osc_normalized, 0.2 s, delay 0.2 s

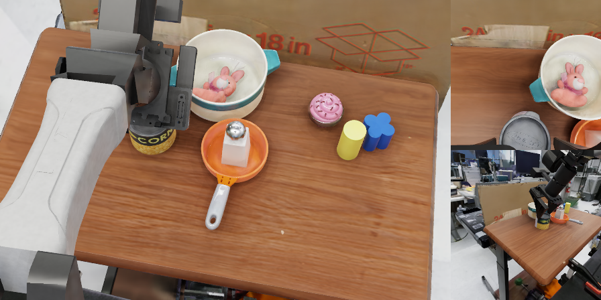R 546 70 62, 54 7 -84, 13 -99 0, 74. Camera 158 -144 798, 44 12 -89, 27 -96 0

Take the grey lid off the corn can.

[0.002, 0.000, 0.008, 0.012, 0.006, -0.014, -0.86]
